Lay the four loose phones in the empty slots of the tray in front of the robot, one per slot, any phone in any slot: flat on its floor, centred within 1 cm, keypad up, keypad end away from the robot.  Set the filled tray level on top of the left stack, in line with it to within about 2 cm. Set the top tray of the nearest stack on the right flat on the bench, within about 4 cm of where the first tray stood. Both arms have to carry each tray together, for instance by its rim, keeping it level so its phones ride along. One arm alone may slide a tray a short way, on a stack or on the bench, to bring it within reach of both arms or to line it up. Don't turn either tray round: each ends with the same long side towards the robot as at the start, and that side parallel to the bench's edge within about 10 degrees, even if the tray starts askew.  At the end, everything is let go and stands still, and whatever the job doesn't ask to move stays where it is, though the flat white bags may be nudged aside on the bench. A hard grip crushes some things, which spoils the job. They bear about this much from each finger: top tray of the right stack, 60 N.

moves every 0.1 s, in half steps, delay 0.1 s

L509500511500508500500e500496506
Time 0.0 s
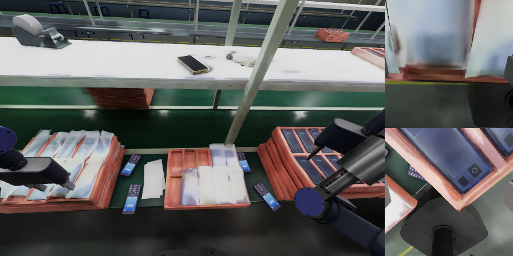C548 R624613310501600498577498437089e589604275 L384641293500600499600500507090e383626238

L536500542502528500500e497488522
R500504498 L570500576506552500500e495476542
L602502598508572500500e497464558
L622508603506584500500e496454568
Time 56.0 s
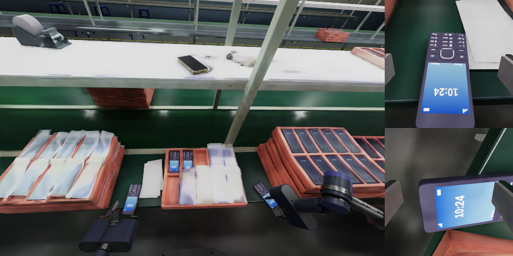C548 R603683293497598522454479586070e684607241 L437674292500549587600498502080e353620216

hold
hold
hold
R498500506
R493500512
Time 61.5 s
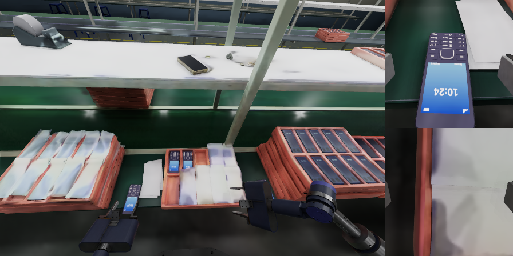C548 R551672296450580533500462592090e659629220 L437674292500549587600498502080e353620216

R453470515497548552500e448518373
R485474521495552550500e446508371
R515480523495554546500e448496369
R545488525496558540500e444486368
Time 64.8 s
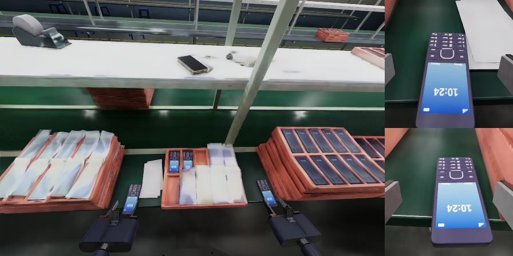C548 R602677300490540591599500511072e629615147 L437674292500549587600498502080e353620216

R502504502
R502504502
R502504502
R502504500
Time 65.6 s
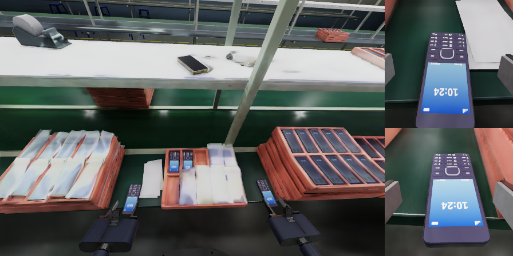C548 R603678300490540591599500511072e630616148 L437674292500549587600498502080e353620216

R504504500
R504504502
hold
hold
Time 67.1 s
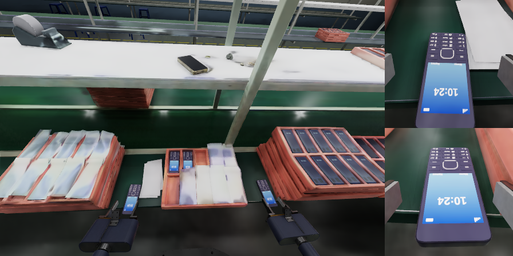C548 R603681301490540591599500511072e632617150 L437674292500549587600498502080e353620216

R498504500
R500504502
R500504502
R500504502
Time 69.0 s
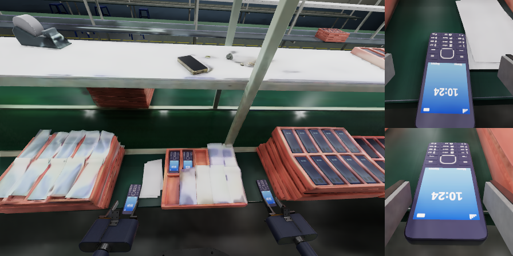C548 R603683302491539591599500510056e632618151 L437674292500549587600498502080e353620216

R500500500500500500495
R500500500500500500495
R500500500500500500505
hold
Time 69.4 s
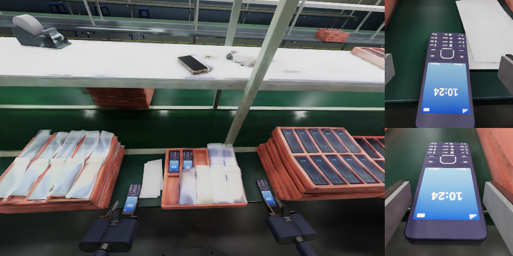C548 R603683302491539591599500510056e632618151 L437674292500549587600498502080e353620216

hold
R498488498
R494476496
R492474496
R494476496
R494474494
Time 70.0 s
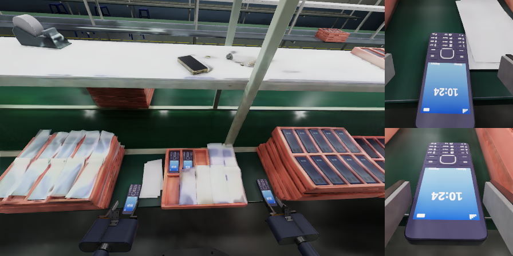C548 R602679301491540591599500510056e629616149 L437674292500549587600498502080e353620216

R496482496
R494482498
R494476496
R494474494
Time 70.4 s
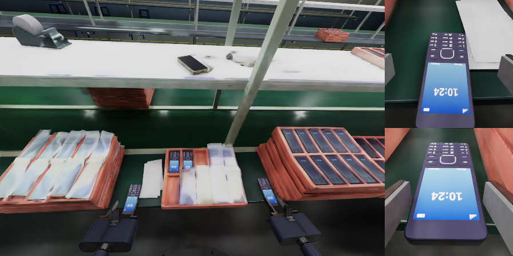C548 R601674300491540591599500510056e625615146 L437674292500549587600498502080e353620216

R494474494
R494474496
R496480496
R498492498
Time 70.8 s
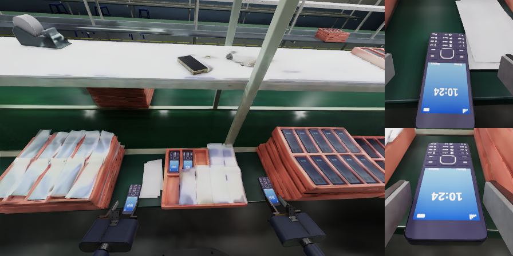C548 R600669299491540591599500510056e621613144 L437674292500549587600498502080e353620216

hold
hold
hold
R494500502500498502500e496502502
R471500510498496504500e493508510
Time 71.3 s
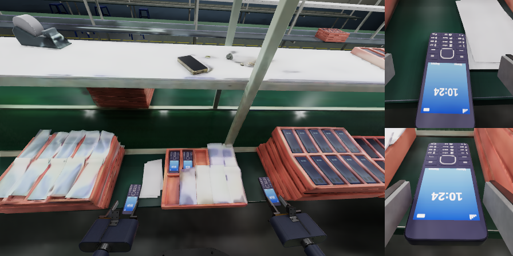C548 R600668299490540591599500511056e620613144 L437674292500549587600498502080e353620216

R447498519497494510500e491518519
R424494526500490508500e486524529
R406492532497490514500e482530537
R398492536495488512500e477536547
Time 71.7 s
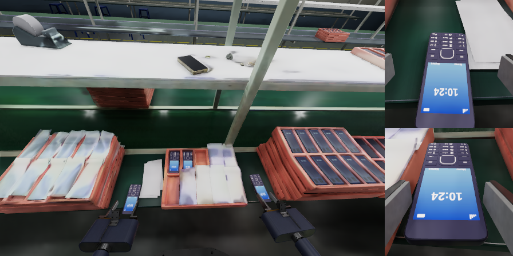C548 R587668303483541590599507516056e618616148 L437674292500549587600498502080e353620216

R396492538493488510500e475536553
R399488542493490510500e472538558
R407486543494494508500e472536560
R417482545494498506500e470534564
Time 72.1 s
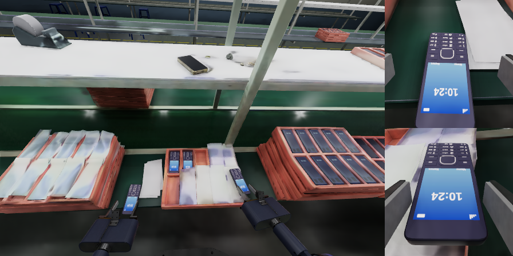C548 R565667311473544586596516522056e612624159 L437674292500549587600498502080e353620216

R433478546494502504500e470530564
R449474547496506502500e470526562
R461470548498510502500e472522560
R473468544498512502500e475518557
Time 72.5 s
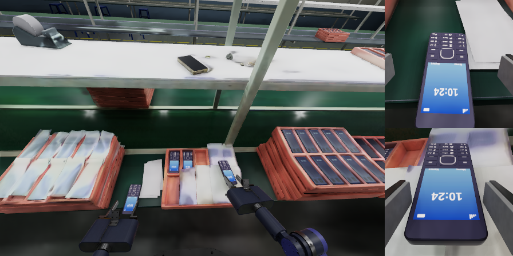C548 R552662321474547585596521518056e606630173 L437674292500549587600498502080e353620216

R484466541500512500500e477514549
R492468536502510500500e482510539
R496474526502508500500e486506529
R497484516502506500500e491504517
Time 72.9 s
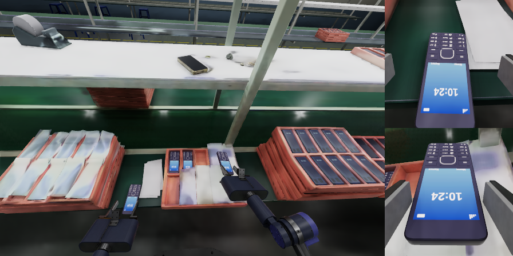C548 R549655329481546587597522510056e602633182 L437674292500549587600498502080e353620216

R498494506e498502508
hold
hold
hold
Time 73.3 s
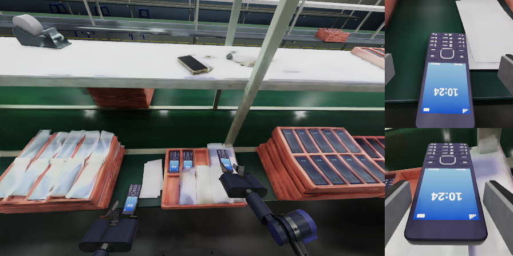C548 R549654330483546587597522508056e601633185 L437674292500549587600498502080e353620216

hold
R490508501e498502508
R460524504496500498500e490504525
R428540506492498494500e477508547
R409544513495498490500e470508562
R401538518501500486500e465506576
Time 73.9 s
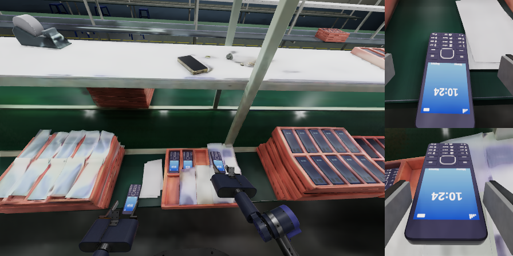C548 R538660331484549586598519507056e598634191 L437674292500549587600498502080e353620216

R408524525507502480500e463502580
R424510530511502479500e463498578
R442488533517502481500e470496570
R458480532519504485500e477494555
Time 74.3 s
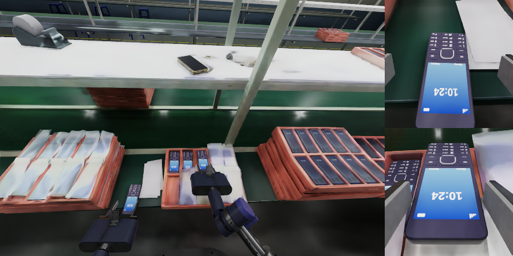C548 R522666335491547588600508506056e592634205 L437674292500549587600498502080e353620216

R477486521513502491500e484496533
R492494508e495498512
hold
hold
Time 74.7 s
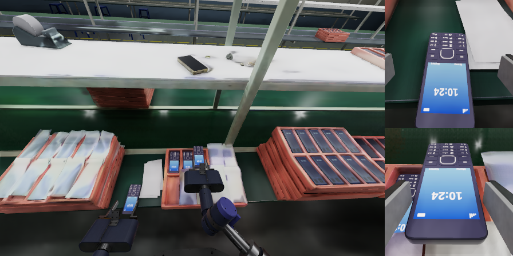C548 R516664340496540592600500505056e588633213 L437674292500549587600498502080e353620216

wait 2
R508504500490500501500
R518508501480500501500
R522508501480500501500
R518510499482500501500e522504533
R512506501488500501500e526506540
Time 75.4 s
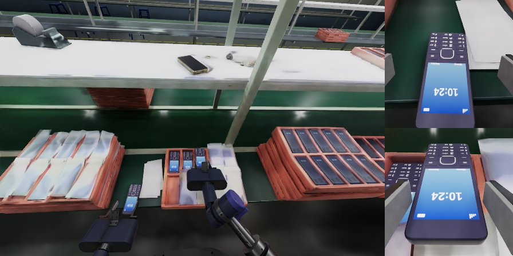C548 R519665339495552586600501505056e588633214 L437674292500549587600498502080e353620216

R506506504
R502512502
R502514502
R502514502e517502523
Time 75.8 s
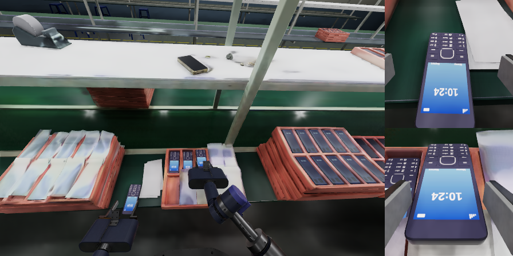C548 R520666339495554584600501505056e591634218 L437674292500549587600498502080e353620216

R500512502e520502527
R502508504
R502508502
R500508502
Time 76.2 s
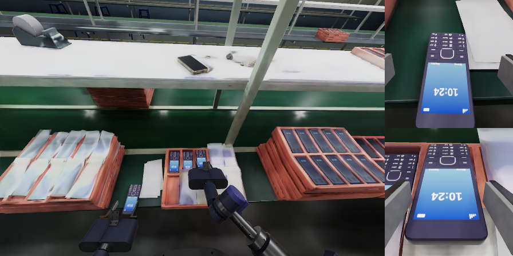C548 R520669340495554584600501505056e594635221 L437674292500549587600498502080e353620216

R500508502
R500506500e511500519
R500506500e513500521
R502504502
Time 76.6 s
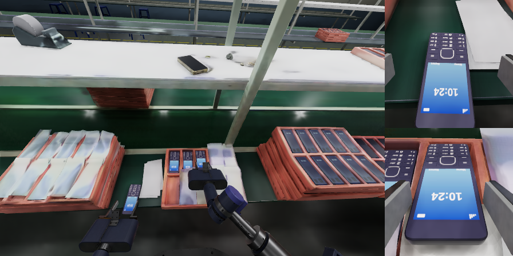C548 R520670340495554584600501505056e595635223 L437674292500549587600498502080e353620216

R502502504
R502500506
R500500504
R500500504
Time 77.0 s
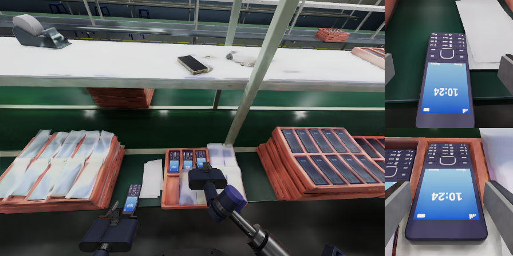C548 R521671340495554584600501505056e596635225 L437674292500549587600498502080e353620216

R500502506e507498518
R500502506e509498521
R500500504
R500500504
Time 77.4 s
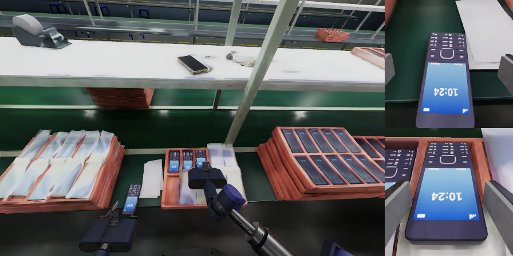C548 R520671341495555584600502505056e597635227 L437674292500549587600498502080e353620216

R500500506
R502500506
R500498506
R500498506
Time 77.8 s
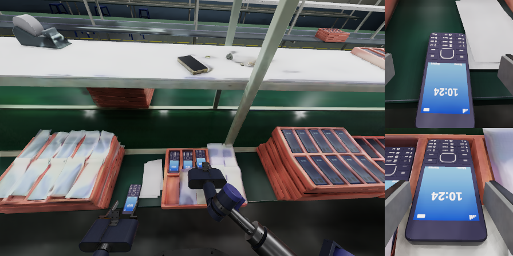C548 R520672341495555583600502505056e597634227 L437674292500549587600498502080e353620216

R500498504e505498512
R500496504e505500510
R502496504
R502496504
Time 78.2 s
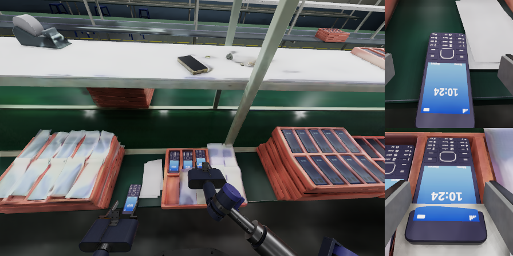C548 R520673341495556583600502505056e597634229 L437674292500549587600498502080e353620216

R500496504
R500498504
R502498504
R502496504
R500496504
R500496504
R502496504
R502496504
R502498504500500500514
R500498504500500500512
hold
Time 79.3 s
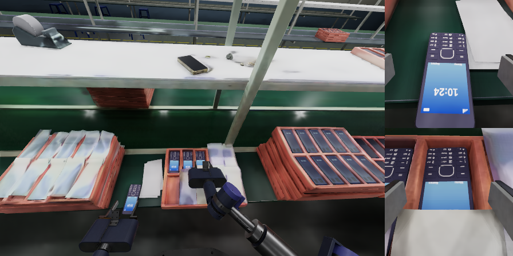C548 R521672342495555583600501505066e597634229 L437674292500549587600498502080e353620216

hold
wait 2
R500488500
R500476500
R500472500
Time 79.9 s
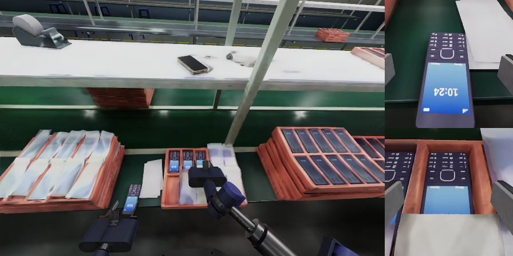C548 R520670342495555584600501505068e597634229 L437674292500549587600498502080e353620216

R500472500
R500472500
R500472500
R500474500
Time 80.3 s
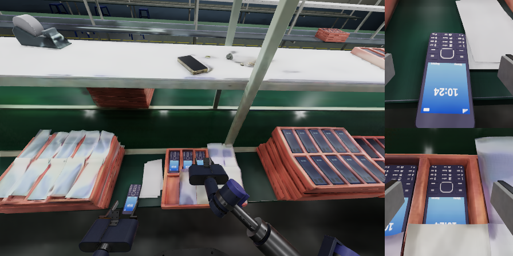C548 R521664343495555584600501505068e597634230 L437674292500549587600498502080e353620216

R500480500
R500490500e505498512
Re505500510
hold
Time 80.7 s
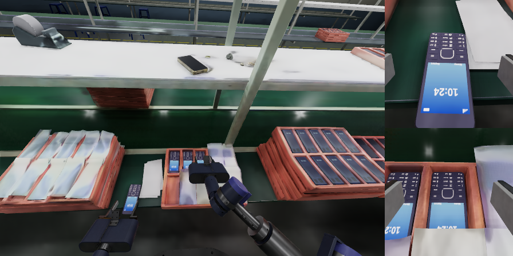C548 R520661343495555583600501505068e597634231 L437674292500549587600498502080e353620216

hold
hold
R504504508e496498506
R512512529494504496500e489492521
R521522555488506491500e477482543
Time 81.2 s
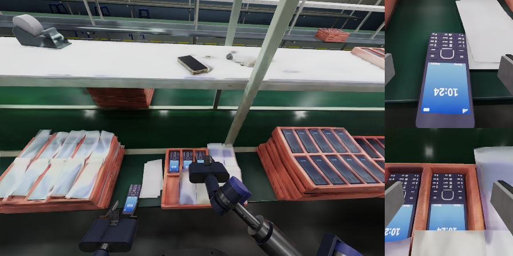C548 R521661344496555583600501505068e596633233 L437674292500549587600498502080e353620216

R528526576485508491500e470474558
R533530588481510491500e466464572
R533528592476508493500e461454582
R529522588472508494500e459444586
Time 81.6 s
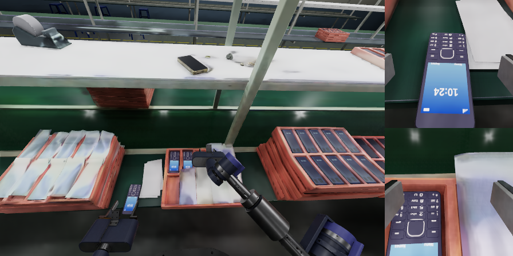C548 R528668361505566575600493499068e590626246 L437674292500549587600498502080e353620216

R519518577470506498500e457436586
R504510562468502504500e459430582
R491502544468502506500e463426576
R478494529471500508500e466426568
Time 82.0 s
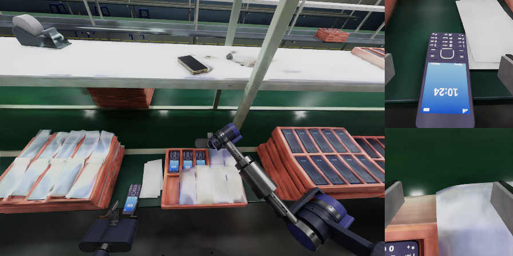C548 R532672374508580560600492498068e583615262 L437674292500549587600498502080e353620216

R471490514475496511500e473434554
R470486506477494511500e477440543
R472486500484496507500e482450533
R480490499490498505500e489470519
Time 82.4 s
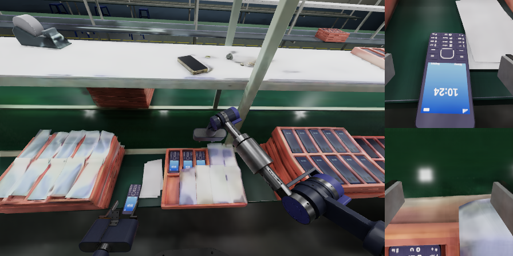C548 R527671378501591541600499502068e577600274 L437674292500549587600498502080e353620216

R492494502e496488508
hold
hold
hold
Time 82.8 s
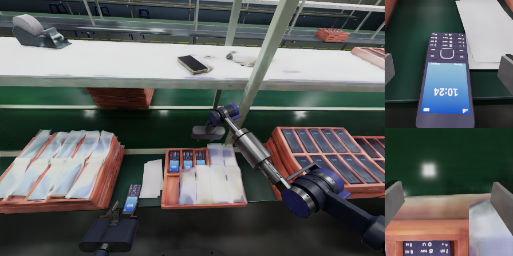C548 R525670378499592538600500502068e575596276 L437674292500549587600498502080e353620216

hold
R500512500
R498524500
R498528500
R498528500
R500526500
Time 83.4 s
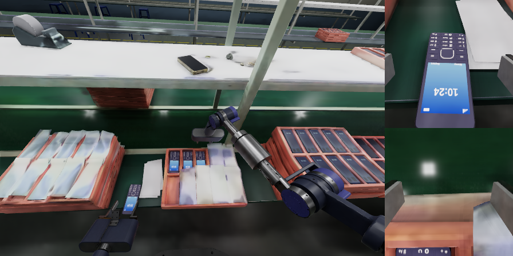C548 R525675378499593538600500503068e575596276 L437674292500549587600498502080e353620216

R500526502
R500522502
R500516496
R501512490
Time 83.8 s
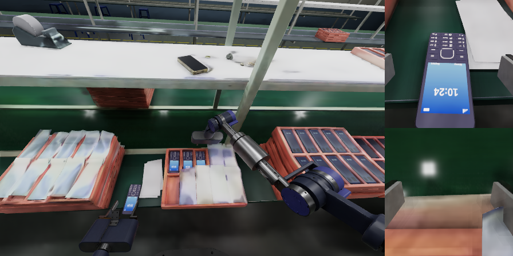C548 R525680378499593538600500503068e575596277 L437674292500549587600498502080e353620216

R501508484
R501504482
R501502484
R501502486
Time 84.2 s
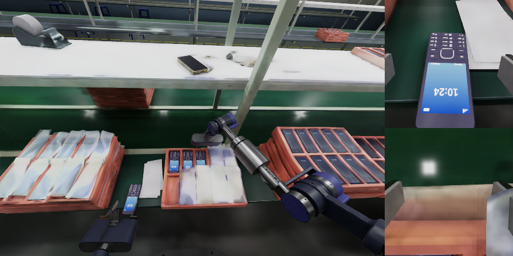C548 R525681375498593538600501503068e576599274 L437674292500549587600498502080e353620216

R501500486
R501502486
R501502488
R501500490
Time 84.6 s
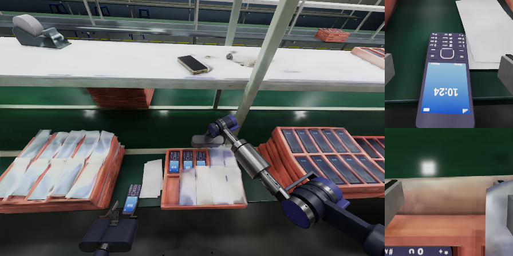C548 R525681373499592539600500503068e576602272 L437674292500549587600498502080e353620216

R501502490
R499502490
R498500492
R500500492
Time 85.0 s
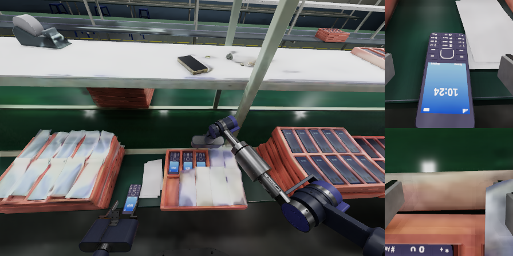C548 R525680371498592539600500503068e577604270 L437674292500549587600498502080e353620216

R500502492
R498502492
R500500494
R500502494
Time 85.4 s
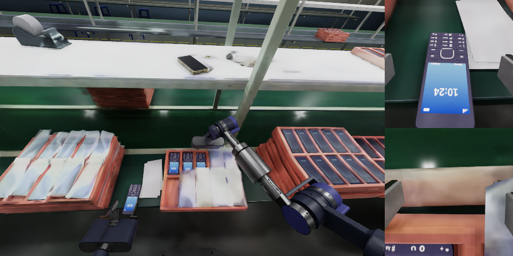C548 R525680370498592539600501503068e577605269 L437674292500549587600498502080e353620216

R500502494
R500502492
R500502492
R500500494
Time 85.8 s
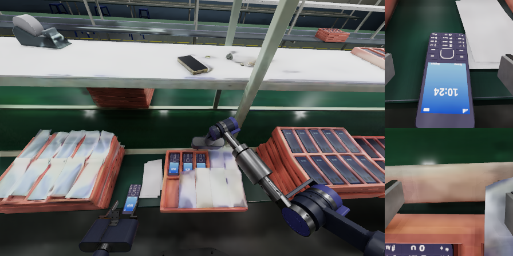C548 R525680369498592539600501503068e577606268 L437674292500549587600498502080e353620216

R498500494
R498502492
R500502494
R500502496
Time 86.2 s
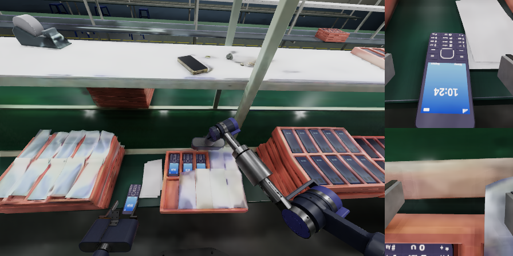C548 R525680368498592539600501503068e577607267 L437674292500549587600498502080e353620216

hold
Re510502505
Re508502504
hold
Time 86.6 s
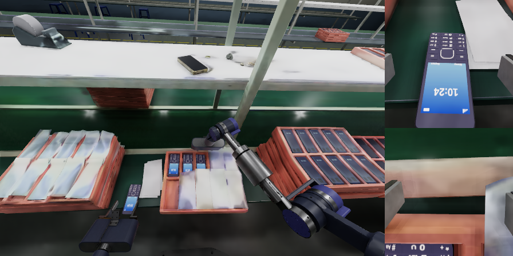C548 R525680368498592539600501503068e578607268 L437674292500549587600498502080e353620216

R500492504
R499482510
R500474508
R500470502
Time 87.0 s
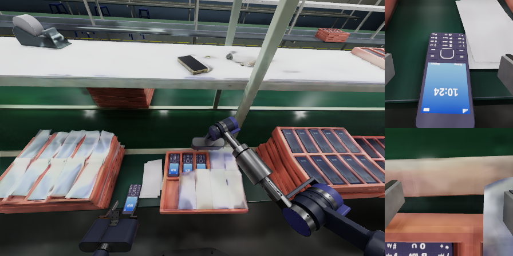C548 R525679368499593538600500502068e578607268 L437674292500549587600498502080e353620216

R500472500
R500472502
R500470502
R500472502
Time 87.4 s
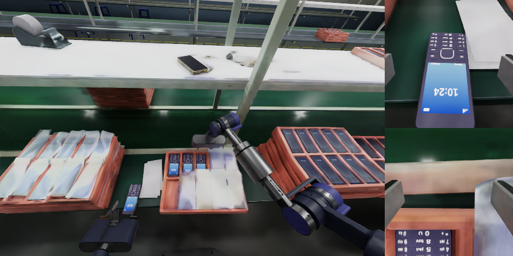C548 R525675368499593537600500502068e578606269 L437674292500549587600498502080e353620216

R500472500
R498478500
R498490502
hold
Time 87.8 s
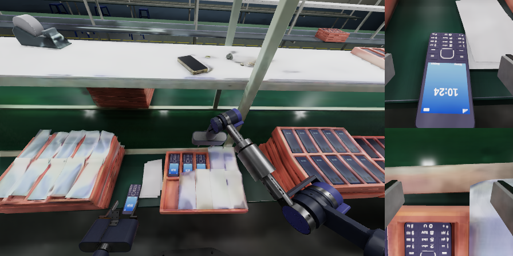C548 R525669368499593538600500502068e578606269 L437674292500549587600498502080e353620216

hold
hold
R502498500502500500500e502504496
R510498503506498498500e509514490
R520496503508494496500e519526483
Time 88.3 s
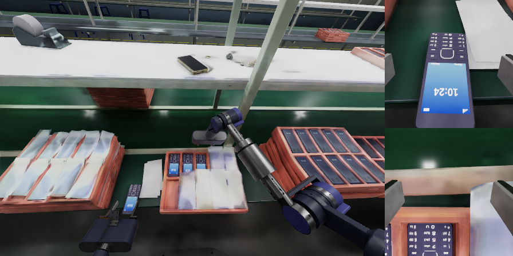C548 R525668368498592539600501503068e578607268 L437674292500549587600498502080e353620216

R532496500512490495500e528538474
R540492496516488495500e536550462
R545490489518488493500e543554452
R549486483521486491500e547556447
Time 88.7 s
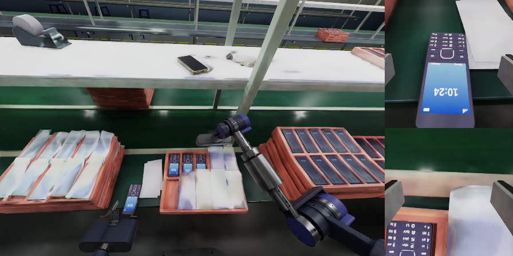C548 R531666368498588548599496511068e584614262 L437674292500549587600498502080e353620216

R550480473521482489500e552556439
R550474461523482487500e556556433
R549468453523482487500e560552427
R544464442523480487500e561546425
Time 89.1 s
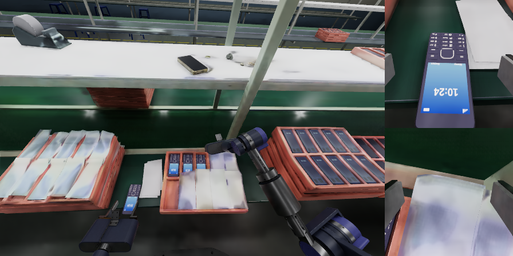C548 R541660362498579562596485522068e595626250 L437674292500549587600498502080e353620216

R540460436523480487500e559540423
R534460434519482487500e554532429
R528458436517484489500e548526435
R522460439517486491500e544520441
